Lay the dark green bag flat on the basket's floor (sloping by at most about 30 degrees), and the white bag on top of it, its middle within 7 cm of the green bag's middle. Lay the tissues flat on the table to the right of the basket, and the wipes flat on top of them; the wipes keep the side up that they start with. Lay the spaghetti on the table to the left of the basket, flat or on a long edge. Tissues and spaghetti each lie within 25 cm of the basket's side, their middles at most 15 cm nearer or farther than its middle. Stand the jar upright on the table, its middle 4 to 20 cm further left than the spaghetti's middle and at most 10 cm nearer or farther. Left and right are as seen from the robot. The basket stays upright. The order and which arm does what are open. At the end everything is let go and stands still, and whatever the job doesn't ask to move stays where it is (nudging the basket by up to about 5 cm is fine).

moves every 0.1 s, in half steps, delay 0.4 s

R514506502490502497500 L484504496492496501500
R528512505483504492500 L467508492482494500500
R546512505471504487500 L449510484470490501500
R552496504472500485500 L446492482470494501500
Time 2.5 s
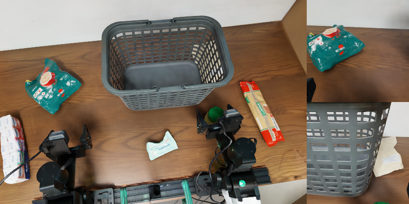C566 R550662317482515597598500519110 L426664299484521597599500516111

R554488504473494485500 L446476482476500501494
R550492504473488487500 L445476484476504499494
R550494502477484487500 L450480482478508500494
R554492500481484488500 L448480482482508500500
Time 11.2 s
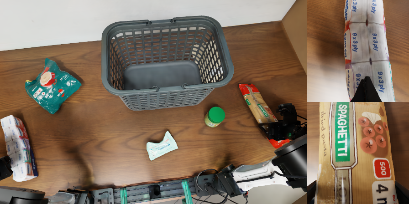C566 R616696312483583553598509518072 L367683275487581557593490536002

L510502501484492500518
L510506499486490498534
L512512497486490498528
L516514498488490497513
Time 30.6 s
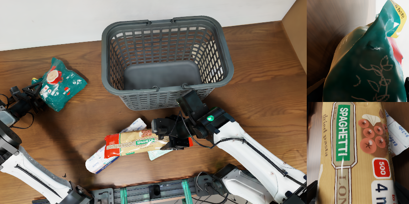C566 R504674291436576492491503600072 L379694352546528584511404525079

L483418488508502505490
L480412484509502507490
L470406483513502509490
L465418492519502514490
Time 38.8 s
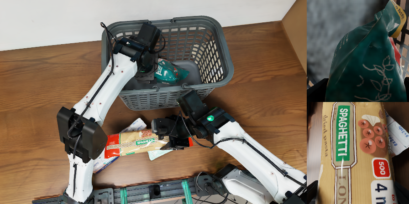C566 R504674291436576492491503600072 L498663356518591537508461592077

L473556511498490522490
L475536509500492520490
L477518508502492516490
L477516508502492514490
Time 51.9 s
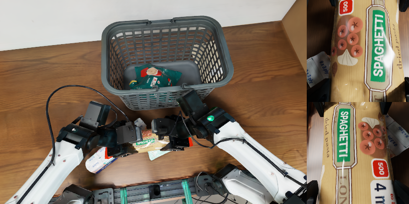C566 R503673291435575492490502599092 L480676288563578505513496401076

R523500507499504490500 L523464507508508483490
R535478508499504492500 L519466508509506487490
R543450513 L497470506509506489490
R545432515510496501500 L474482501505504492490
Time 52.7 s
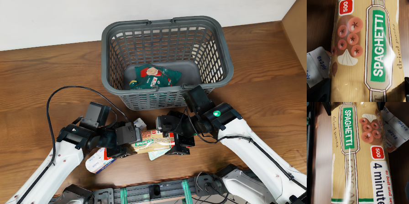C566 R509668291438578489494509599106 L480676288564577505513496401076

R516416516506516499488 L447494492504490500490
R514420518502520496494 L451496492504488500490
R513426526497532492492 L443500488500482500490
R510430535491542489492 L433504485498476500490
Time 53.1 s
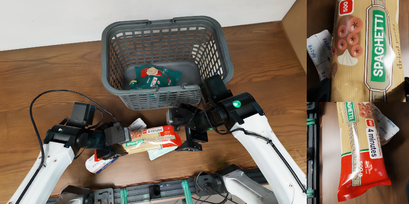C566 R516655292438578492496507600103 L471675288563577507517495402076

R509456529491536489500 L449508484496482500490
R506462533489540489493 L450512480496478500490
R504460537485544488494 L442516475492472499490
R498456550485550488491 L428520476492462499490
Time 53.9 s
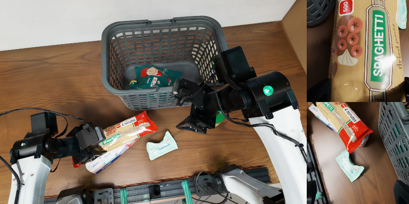C566 R517631301442581510525506597080 L450670288557577529543502410076

R494500574483558490493 L446544480484456496490
R493508578483558490491 L451546492485454494490
R493514578483558490494 L454546501483450492490
R493522578483558490491 L464546518483446486490
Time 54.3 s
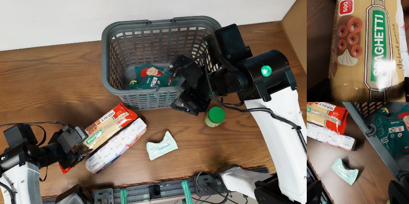C566 R515624312449584518549511587069 L437670287546577544565505424076

R492528576483556488494 L473548529482442482490
R492538572483556488491 L483552540482440478490
R492548570483556486493 L495556544479440475490
R495558564481554486491 L501564546477440475490
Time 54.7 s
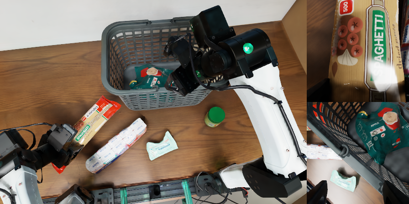C566 R512624324457587524570516569057 L427672291533577555579509439076

R495564560482552484494 L501568546474438479490
R497574548482546482491 L499574546476436483490
R497578542484542482494 L497576546477434487490
R500582532484534482491 L493584542477434491490
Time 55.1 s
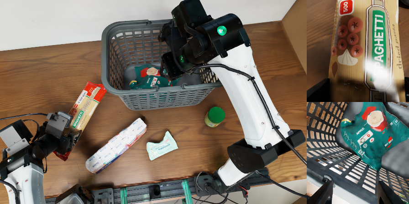C566 R508630335467591525586518548045 L424673303522573565590509458076

R501586528486528482494 L489590541478432496490
R502586522486522480500 L484588534480434500490
R505588511484516480500 L476592519483442504490
R510584503484510482500 L467590506485450506490
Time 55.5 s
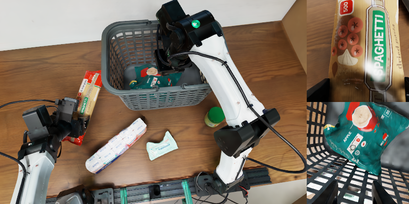C566 R506641342478595520595516527034 L428678316516572567597500476076

R512574499486506484500 L462582496489456511490
R510562497488502485500 L465578488487462511490
R510548499491502487500 L466562482489470513490
R510548497491502487500 L464554478489474513490
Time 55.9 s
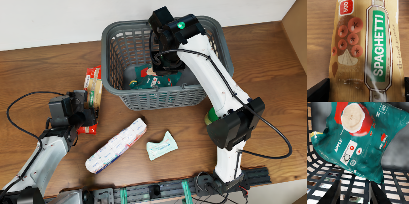C566 R505651345485598516598512516030 L433687325508575566600494495076

R510548497493500487500 L462550476490478515490
R511548495491500487500 L465550474490480515490
R511548495491500487500 L465552470490482515490
R511542495493500487500 L465546470490482515490
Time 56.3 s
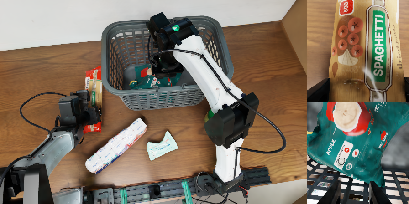C566 R505657345488599512598510515030 L433694328503576565600493504075

R511536495493500489500 L465544472490482515490
R511532495495500489500 L465544474490482515490
R508530497495500489500 L467546474490482515490
R508530497495500489500 L465544472490482515490
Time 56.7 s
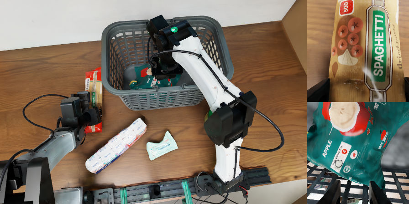C566 R506660345489599510599509514030 L433697328503575566600492505075

R510528497495500489500 L465538470488482515490
R508524497495500491500 L465534470490482515490
R506514499499500494500 L465530472490482515490
R504506498 L465530472490482515490
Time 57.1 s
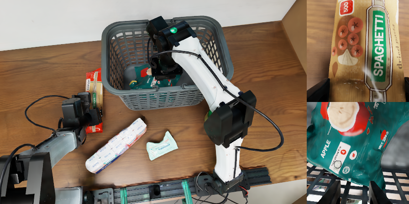C566 R506661345490599510599509514030 L433699328503575566600492505075

L467530472490482515490
L468526476490484515490
R498496500 L472516485494486513490
R498496500 L475508491497488512490
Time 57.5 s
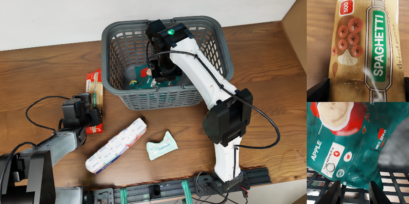C566 R507664345494600508599505514030 L433700328503576565600492505075

R498496500 L475508491497490512490
R500496500 L479508492497492510490
R500494500 L483508492497494508490
R500496500 L487508492495496506490
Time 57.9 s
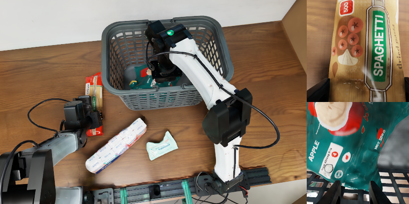C566 R507664345495600508599504514030 L432702326499577564600494508075

R500496500 L491506493496496504490
R500496500 L491506493496496504490
R500496500 L491506493
R500496500 L491506493
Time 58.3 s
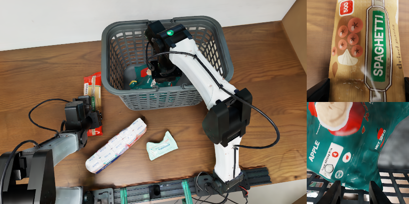C566 R507665345495600508599504514030 L431703326496577564599497510075

R500496500 L492506495
R500496500 L492506495
R500496500 L492504495
R500496500 L492504495
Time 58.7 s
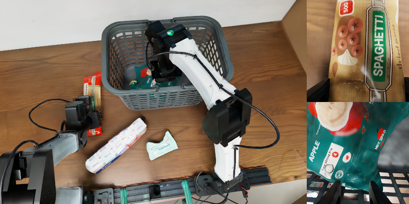C566 R507665345495600508599504514030 L431703326495577564599498510075

R500496500 L492504497
R500496500 L494502499
R500496500 L494502497
R500496500 L494502497
L494502499
L494502499
R500496500 L494502499
L496502500
L496502500
L496502500
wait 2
L496502498
L496502498
L496502498
R500512500 L496502498
R500524500
R500536498
R503544494494500499500
R503544494
R502538496
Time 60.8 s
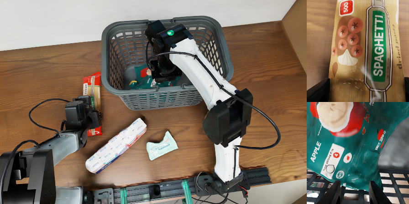C566 R507664345494599509599505514030 L430703326494577563599498511075

R502530496
R500526496
R500526496
R500526496
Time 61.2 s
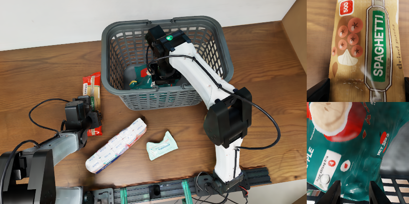C566 R507670345494599509599505514030 L430703326494577563599499511075

R500530498
R500534498
R500534498
R500532498
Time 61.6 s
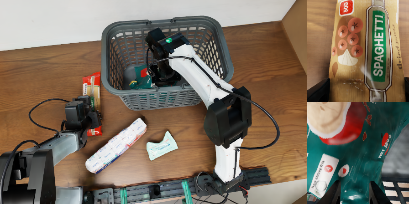C566 R507672345494599509599505514030 L430703325494577563599499511075

R502532498494498497500
R502530498494498497500
R502530498494498495500
R502530498494500495500
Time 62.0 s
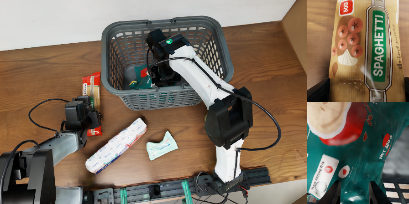C566 R506672345493599510599506514030 L430703325494577563599499511075

R502530498494500495500
R502528498494500497500
R502526498
R502524498
R502524498
R502524500
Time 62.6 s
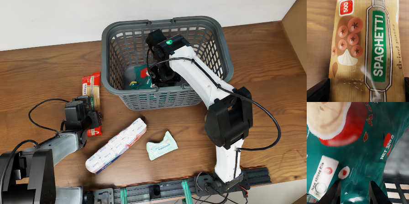C566 R506673345492599509599506515030 L430703325494577563599499511075

R502524500
R502524500
R502522500
R502522500
R502522500
R502522500
R502522500
R508522505
R511524509
R515524512
R518524516
R522526519497500494500
R524526521497500494500
R524528523499500494500
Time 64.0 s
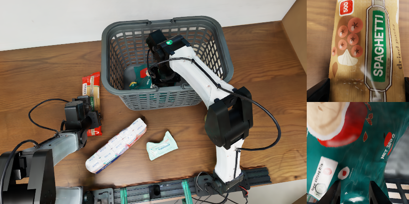C566 R506673345491599509599507515030 L430703325494577563599499511075

R524530523497500494500
R524532523497500494500
R524534521497498494500
R520532518497498494500
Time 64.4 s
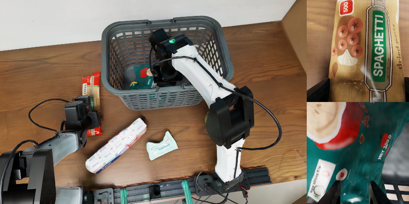C566 R508673346491599509599508515030 L430703325494577563599499511075

R517530512495500491500
R512528503495498491500
R510526503495498493500
R510524503495500493500
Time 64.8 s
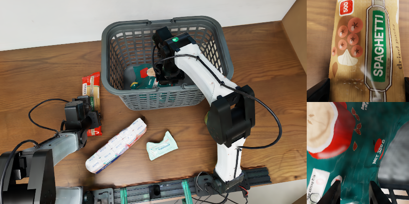C566 R510674349490599510599508515030 L430703325494577563599499511075

R510524503495500493500
R508520503495500493500
R506518503497500494500
R506516503496500496500
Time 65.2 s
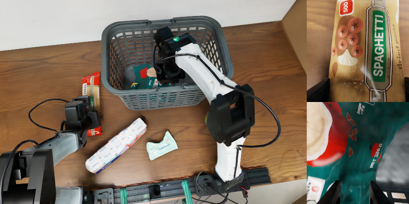C566 R511675349490599510599508515030 L430703325494577563599499511075

R506514503
R504512502
R504510502
R502510502
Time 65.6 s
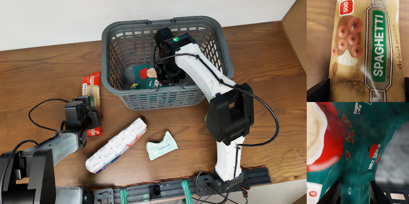C566 R511676349491599509599507515030 L430703325494577563599499511075

R502510502
R502508502
R502508502
R502508502
R502508502
R502508502
R502508502
R500508502
R500508502
R500508502
R500508504
R490488497
R481470492
R468458484500502498500
R454448481504506500500
R436450477508510505500
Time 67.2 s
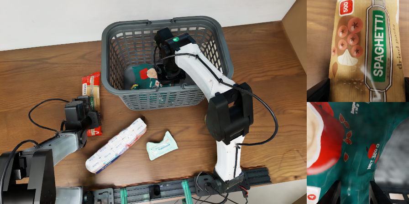C566 R512677349493599508599506515030 L430703325494577563599499511075

R426458478507514507500
R430474478505516509500
R436486481505516509500
R459498489505512507500
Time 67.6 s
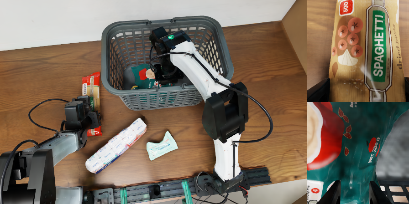C566 R509674347497600505599502514030 L430703325494577563599499511075

R476506495505508507500
R496510498504502504500
R505512494502498504500
R510512497500490502500
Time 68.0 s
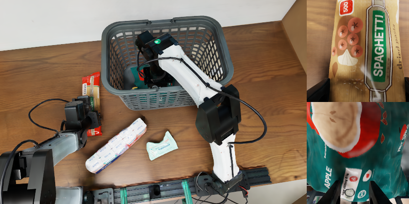C566 R500674344497600506599503510030 L430703325494577563599499511075

R510504497500482504500
R514490502502478504500
R518488502502476504500
R516486502502482504500
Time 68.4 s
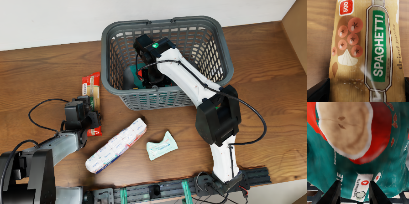C566 R499677343496600507600503509030 L430703325494577563599499511075

R520486502504484504500
R524488503504484502500
R526488503504486500500
R530490505504486500500
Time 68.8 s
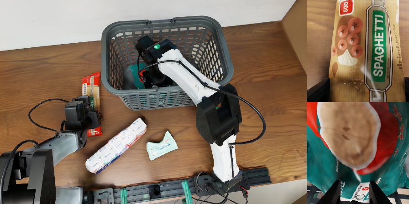C566 R500679343495600506598504519030 L430703325494577563599499511075

R534492506504486498500
R532492506504490496500
R530492503504496496500
R528492503505500494500
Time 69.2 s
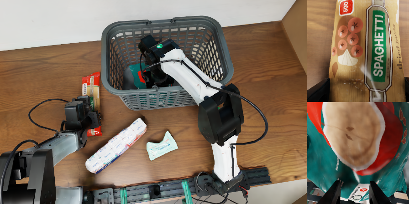C566 R501679344492600505596507527030 L430703325494577563599499511075

R528492503503502494500
R528492503503502494500
R526492503503502494500
R526492503503502494500
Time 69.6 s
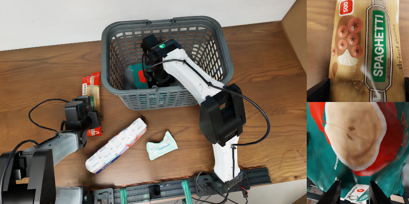C566 R501679344490599504594508532030 L430703325494577563599499511075

R522492504503504494500
R516494504505502494500
R511494505504502496500
R508494503
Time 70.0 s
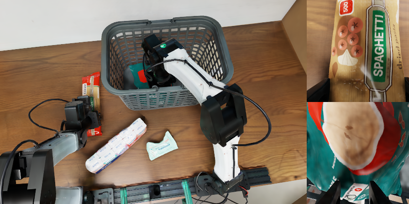C566 R502679344489599504594508533030 L430703325494577563599499511075

R504496502
R500496502
R498496500
R496496500
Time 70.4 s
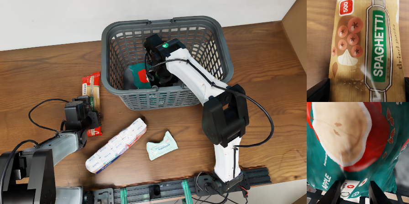C566 R504678344491599505594507532030 L430703325494577563599499511075

R494496499
R492496499
R492496499
R492496499
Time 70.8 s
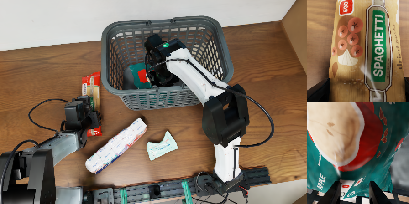C566 R505678344493600506595505532030 L430703325494577563599499511075

R492496499
R494468501 L502500500500502500532
R496438504 L502500500500502500532
R498412518505500507500 L502498502502502500525
R493404529513498513500 L515482524508506497500
R495416526510498515500 L517482524509508495500
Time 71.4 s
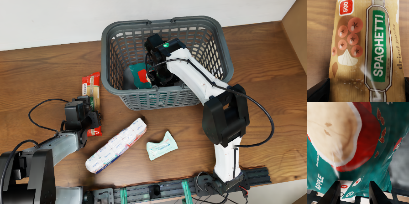C566 R506678344494600506595504531030 L429703325493577563599499512078

R509418527510498517506 L519460514509508495500
R517412530514498520506 L520436504509506495500
R523414531516498522506 L517406496510506497500
R523416527517496524500 L514384502516504498500
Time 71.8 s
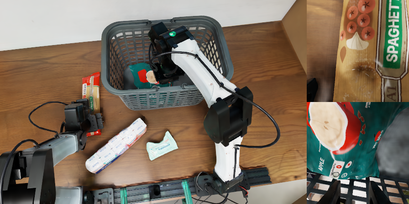C566 R510666346495600507596503529030 L427705322490580559599502514106

R522416523519494526500 L526378501519508496500
R520410520521494528500 L538378498519512496500
R522406519523494531505 L559396494519518496500
R522406519523494531505 L571412494519522496500
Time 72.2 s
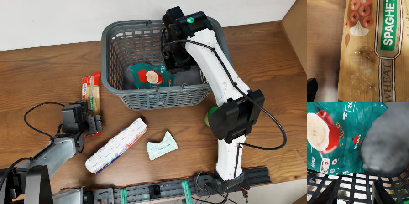C566 R519656351493599513597503525037 L428700317490582556599502514106

R526410517523494531507 L580434491519526496500
R526412517525494531505 L584444489517526496500
R525414515525494531500 L584454485515526496500
R524414517527494531505 L585468479511526495500
